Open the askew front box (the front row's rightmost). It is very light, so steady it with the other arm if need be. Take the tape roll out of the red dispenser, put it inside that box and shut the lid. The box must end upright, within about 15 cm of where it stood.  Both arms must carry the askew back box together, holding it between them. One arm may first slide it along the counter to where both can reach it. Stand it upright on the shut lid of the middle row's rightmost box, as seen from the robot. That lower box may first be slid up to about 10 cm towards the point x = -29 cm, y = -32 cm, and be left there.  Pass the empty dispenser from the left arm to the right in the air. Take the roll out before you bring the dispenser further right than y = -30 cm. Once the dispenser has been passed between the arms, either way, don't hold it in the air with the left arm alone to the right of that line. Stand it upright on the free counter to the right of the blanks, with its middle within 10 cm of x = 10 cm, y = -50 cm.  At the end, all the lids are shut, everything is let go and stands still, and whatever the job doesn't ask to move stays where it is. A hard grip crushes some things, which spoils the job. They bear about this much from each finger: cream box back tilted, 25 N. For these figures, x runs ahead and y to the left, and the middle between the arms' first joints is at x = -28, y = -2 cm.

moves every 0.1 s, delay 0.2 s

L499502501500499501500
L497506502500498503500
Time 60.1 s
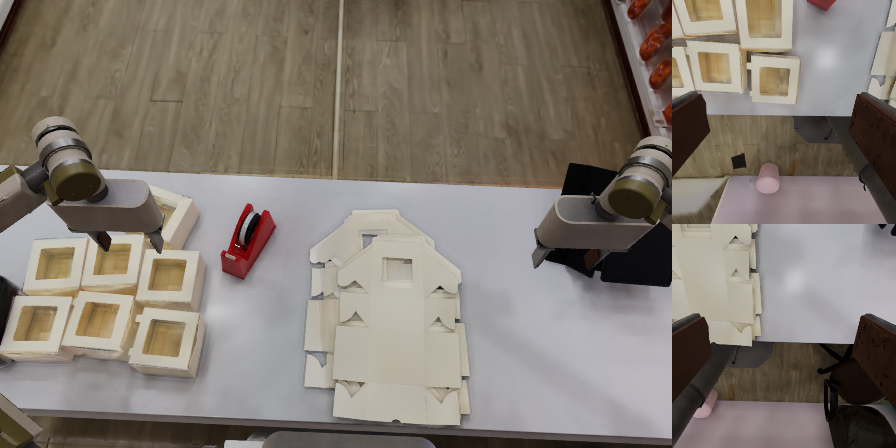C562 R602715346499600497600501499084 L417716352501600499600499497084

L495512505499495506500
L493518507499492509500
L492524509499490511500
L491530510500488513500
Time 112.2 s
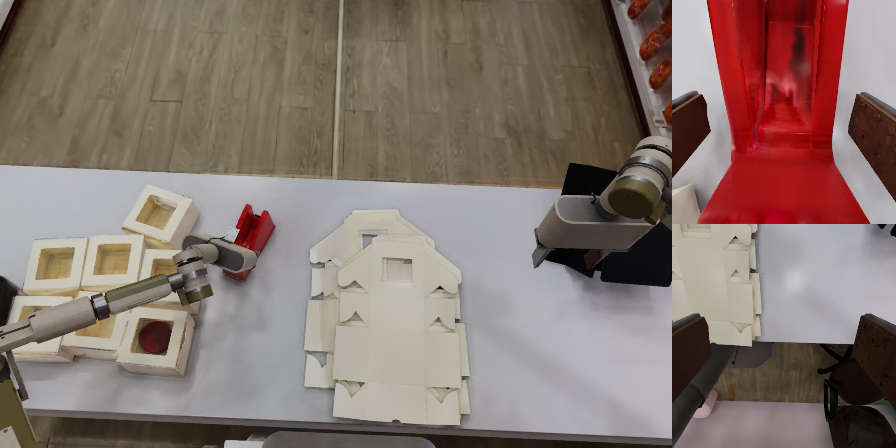C562 R602715346499600498600501499084 L447809395518587546593500464083

L500509500
L500508500
L500505500500499500460
L500502500500499500460
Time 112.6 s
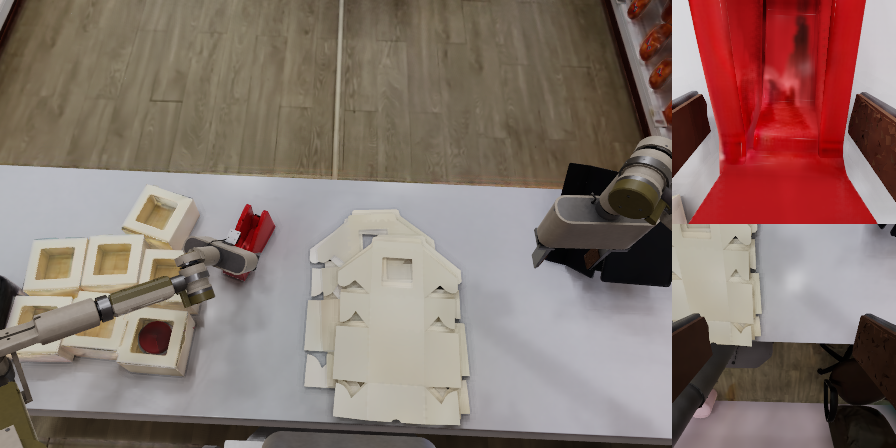C562 R602715346499600498600501499084 L447813395518587546593500464083

L500501499500500500477
L500500500500500500482
L500500500500500500482
L500500500500500500482
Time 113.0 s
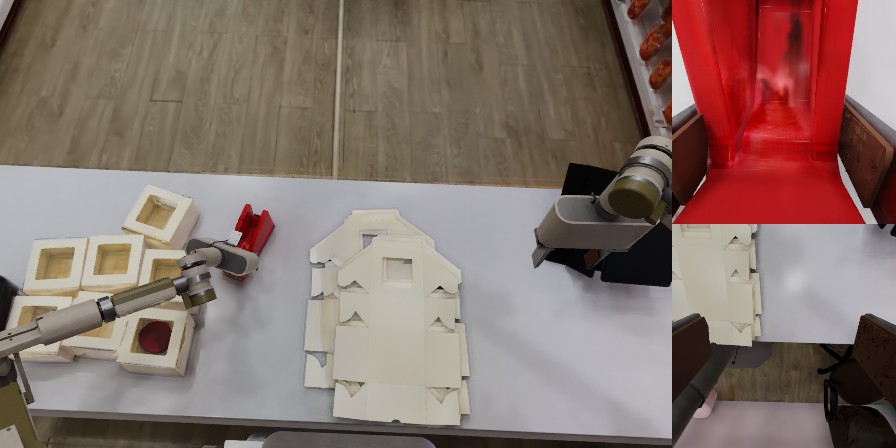C562 R602715346499600498600501499084 L448814395518587546593500463058

L499494500
L500489500
L501481500
L500474501
L500470501
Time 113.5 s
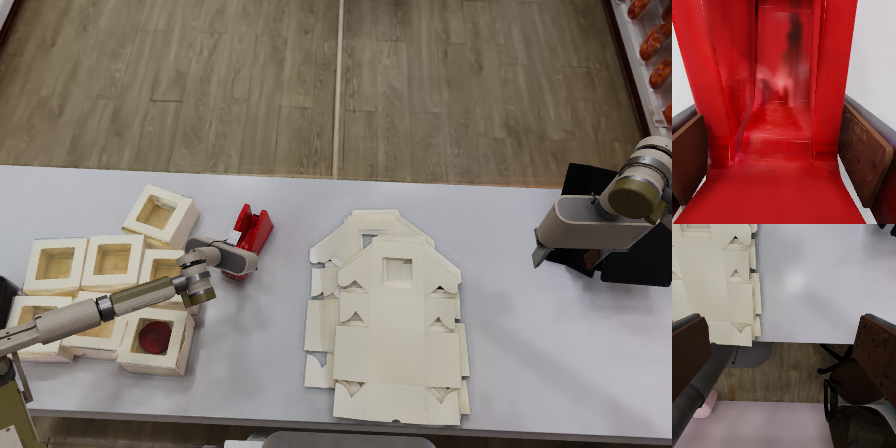C562 R602715346499600498600501499084 L447811394518587545593500464058

L500469501
L500469501
L500469501
L500482501
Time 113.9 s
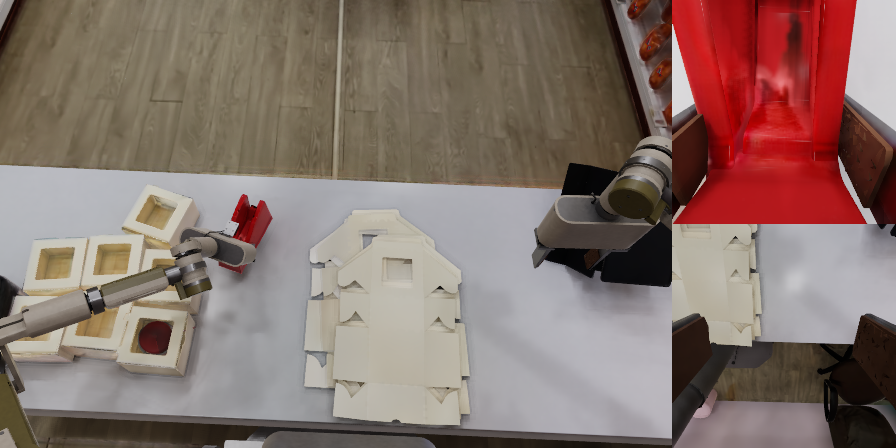C562 R602715346499600498600501499084 L448800394518587545593499464058

L500494501
hold
hold
hold
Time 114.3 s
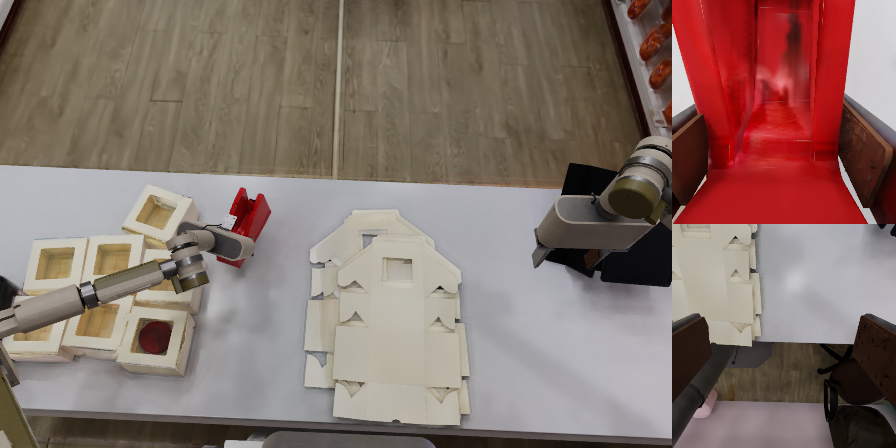C562 R602715346499600498600501499084 L448793394518587545593499464058

L506501499
L524504495499501501490
L548507488
L572507479498502501490
L587505471498503501490
L596499465
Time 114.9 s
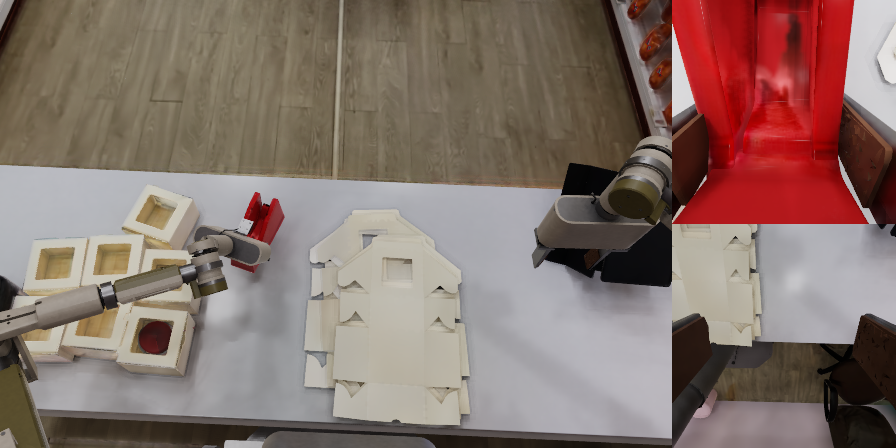C562 R602715346499600498600501499084 L460796391516588544593501464058

L599493459
L597487454
L588482453502501499490
L574481457502501498490
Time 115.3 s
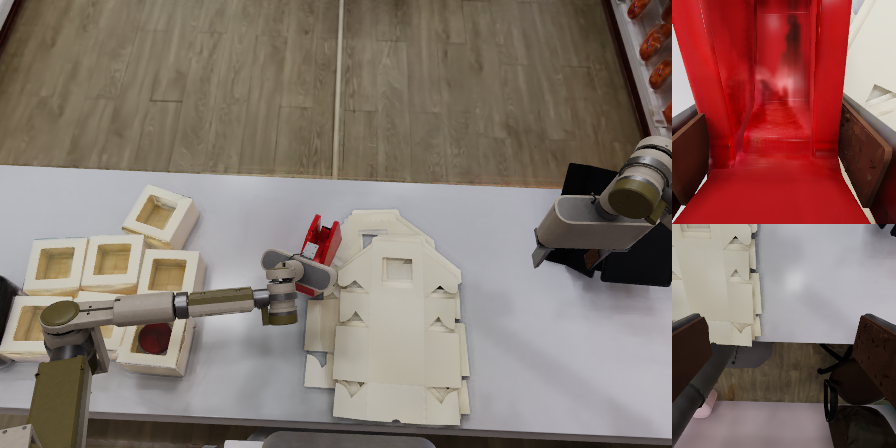C562 R602715346499600498600501499084 L497795375516589543593502463058

L556483464502501497490
L534488478
L514495491
L503499498
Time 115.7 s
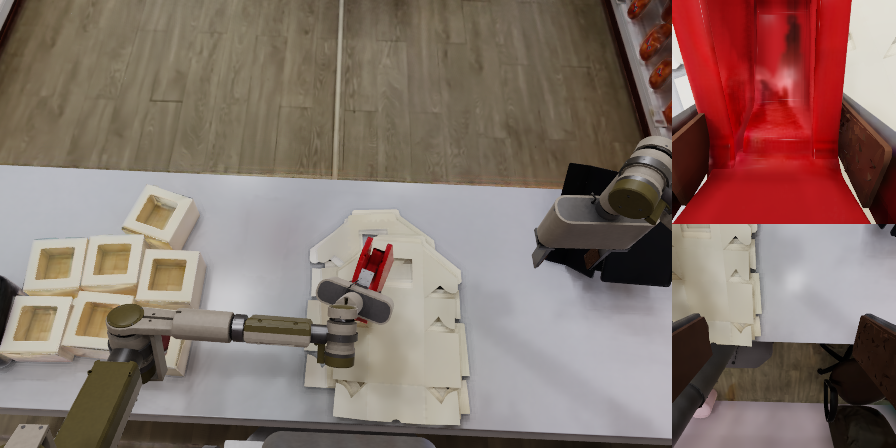C562 R602715346499600498600501499084 L523788358519587545593500462058

hold
hold
hold
hold
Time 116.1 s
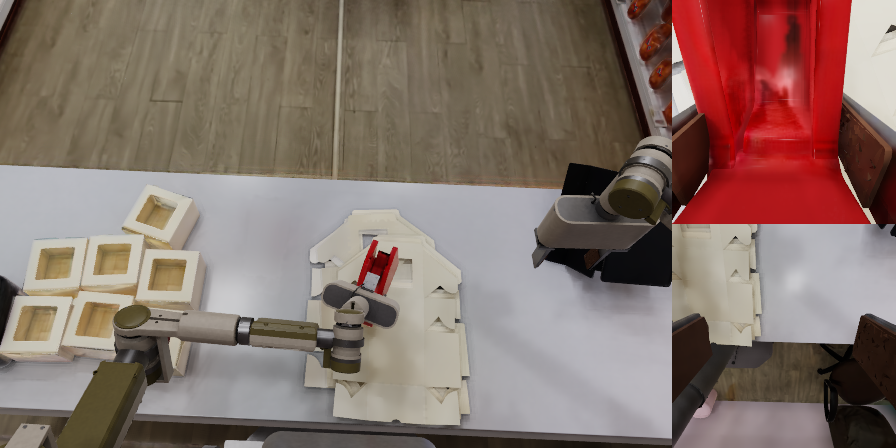C562 R602715346499600498600501499084 L525787357518587545593500462058

R496502503
R486507513498503500500
R472515524496506501500
R456525532495507501500
R443536535494508501500
R431546533493509501500
